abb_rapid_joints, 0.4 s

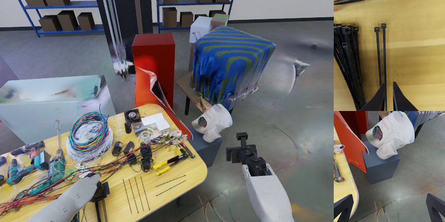R joints 5 -9 0 98 -1 -41 1, 602 -292 292, 79 -7 -61, 2 -99 13, 89. L joints 15 40 -44 -59 97 42 -36, 458 409 29, 1 0 -100, 40 -92 0, 10. Torso joints -36. Base. Camera 156 60 1013, 70 0 -71, 0 -100 0
T_ROB_R: MoveAbsJ [5.1,-9.2,-0.2,97.5,-0.8,-40.5,0.8], vmax, fine, tool0;
T_ROB_R: g_MoveTo 89.4;
T_ROB_L: MoveAbsJ [14.6,39.8,-44.0,-59.1,97.1,42.0,-35.6], vmax, fine, tool0;
T_ROB_L: g_MoveTo 9.8;
Set_torso [-36.3];
Set_base [0.0,0.0,0.0];

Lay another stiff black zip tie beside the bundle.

T_ROB_L: MoveAbsJ [16.0,39.5,-46.1,-64.8,104.4,39.9,-46.5], vmax, fine, tool0;
T_ROB_L: g_MoveTo 24.0;
Set_base [-0.1,0.0,0.0];
